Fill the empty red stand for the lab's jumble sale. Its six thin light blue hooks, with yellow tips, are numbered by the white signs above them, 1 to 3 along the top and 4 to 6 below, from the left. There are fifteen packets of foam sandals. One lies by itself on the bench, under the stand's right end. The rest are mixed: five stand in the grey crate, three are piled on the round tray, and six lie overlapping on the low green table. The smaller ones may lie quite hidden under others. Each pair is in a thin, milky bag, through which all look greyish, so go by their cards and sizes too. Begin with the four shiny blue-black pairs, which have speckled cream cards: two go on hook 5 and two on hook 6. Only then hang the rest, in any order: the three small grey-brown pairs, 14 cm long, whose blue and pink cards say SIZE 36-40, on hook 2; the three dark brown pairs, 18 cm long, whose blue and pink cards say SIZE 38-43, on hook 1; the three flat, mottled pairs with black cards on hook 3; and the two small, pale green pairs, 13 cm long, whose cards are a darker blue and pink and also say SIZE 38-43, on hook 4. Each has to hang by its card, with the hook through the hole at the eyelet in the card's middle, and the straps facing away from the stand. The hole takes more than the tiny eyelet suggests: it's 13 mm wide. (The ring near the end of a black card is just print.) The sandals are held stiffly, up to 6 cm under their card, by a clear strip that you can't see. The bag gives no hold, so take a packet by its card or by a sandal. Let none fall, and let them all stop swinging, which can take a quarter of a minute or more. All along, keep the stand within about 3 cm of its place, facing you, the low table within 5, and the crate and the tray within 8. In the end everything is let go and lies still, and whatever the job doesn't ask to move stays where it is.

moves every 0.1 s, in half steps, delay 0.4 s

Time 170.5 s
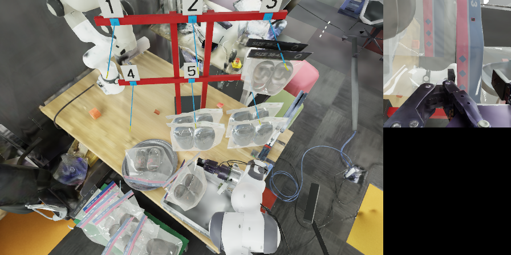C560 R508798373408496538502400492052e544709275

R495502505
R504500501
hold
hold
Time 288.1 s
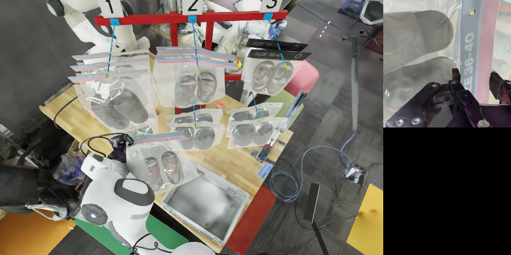C560 R448697354500551586516585450041e537679219

R586394513515502517490
R585396512515500517490
R584396514515498517490
R585396518517500516490
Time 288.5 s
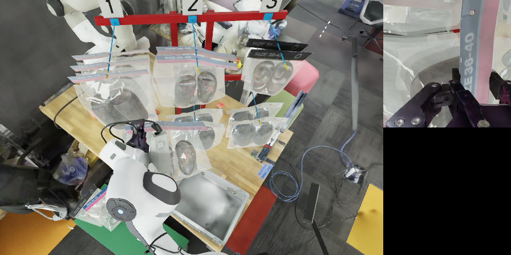C560 R466674357497543590503590457041e545678213

R565416529516500513490
R549432539513500511490
R518466547506498507490
R499486546
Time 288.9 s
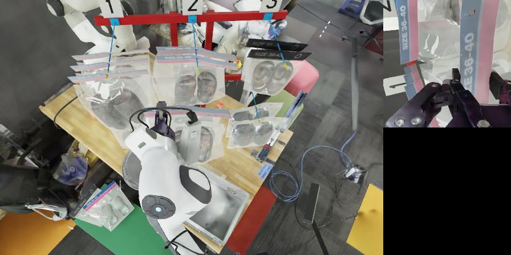C560 R484652359493532594492594467041e549678209

R488500526
R498494509
R505494497
R503498497
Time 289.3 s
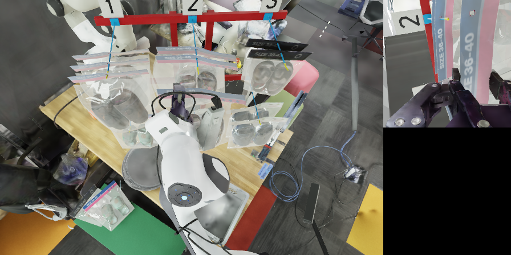C560 R490644367491527596488595472041e549678212

hold
hold
hold
hold
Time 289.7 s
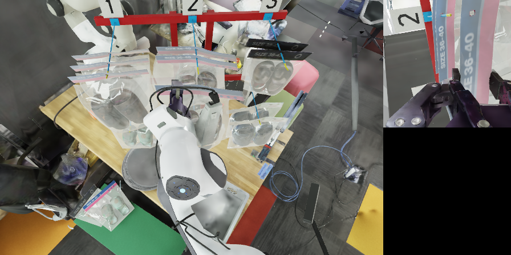C560 R490644368491527596488595472041e548678215

hold
hold
hold
R499486519504500499490
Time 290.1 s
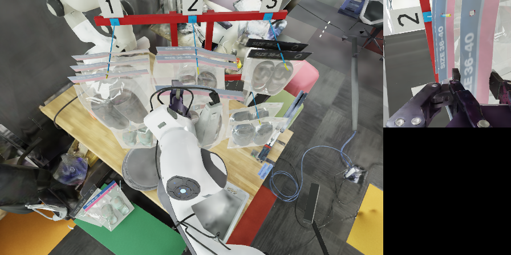C560 R490644368491527596487595472041e548678216

R497472536508500500490
R496476549506500500490
R493490547
R498494523
R500492506
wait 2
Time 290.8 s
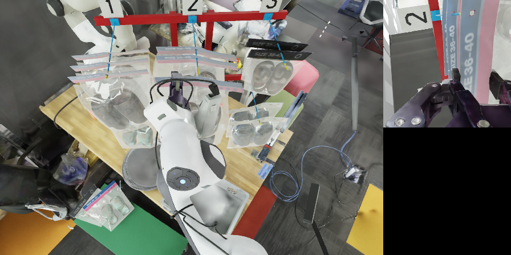C560 R489641376491524597487596475041e545678220

hold
hold
hold
R499502504
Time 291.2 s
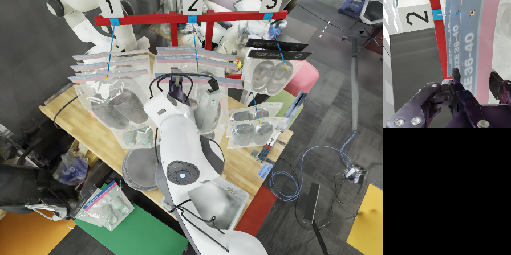C560 R489640377491524597487596475041e544679222

R500502508
R499502519
R499498527
R497500530
R497502528
R496504526
R499504527
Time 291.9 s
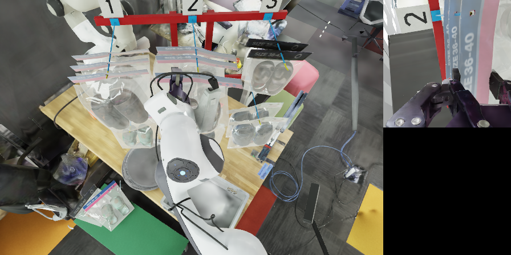C560 R489640379491524597487596475041e543679224

R499502527
R499498527
R498496517
R500498508
